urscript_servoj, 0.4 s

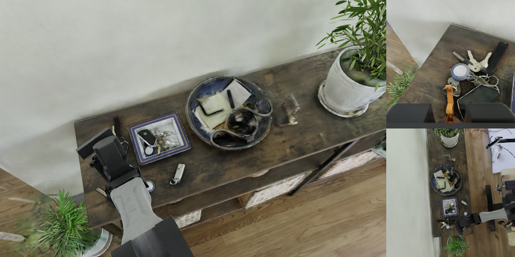R joints 12 119 75 1 -10 -8, 498 131 13, 67 32 -67, 42 -91 -1, 8. Camera 152 3 757, 47 -16 -87, -32 -95 0
servoj([0.2141, 2.0793, 1.3114, 0.0194, -0.1691, -0.1462])
rq_move(227)

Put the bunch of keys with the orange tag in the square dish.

servoj([0.2137, 2.0473, 1.3089, 0.0148, -0.1679, -0.1480])
rq_move(255)
